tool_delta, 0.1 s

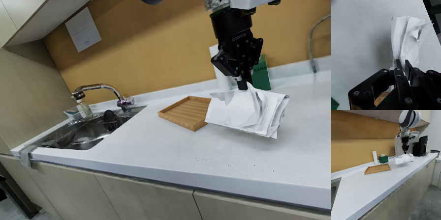R 142 140 419, 0 100 0, -90 0 -44, 9. Camera 294, -11 31 94, 94 34 0

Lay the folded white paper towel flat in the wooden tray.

R475503499502500500492
